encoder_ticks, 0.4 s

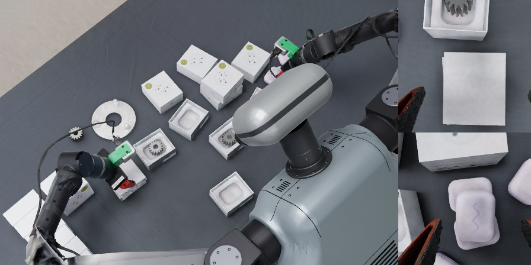R joints 14 106 -44 -50 -65 67, 368 -360 79, 42 4 -91, 10 -99 0, 69. L joints -26 130 -77 -4 61 45, 432 232 92, -3 -43 -90, -100 5 1, 91. Camera -81 399 1390, 32 -28 -90, -66 -75 0
2208,3254,1543,1483,1306,2809,69,1750,3523,1168,1997,2742,2560,91

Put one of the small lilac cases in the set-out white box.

2200,3269,1540,1472,1289,2835,67,1750,3523,1168,1997,2742,2560,91
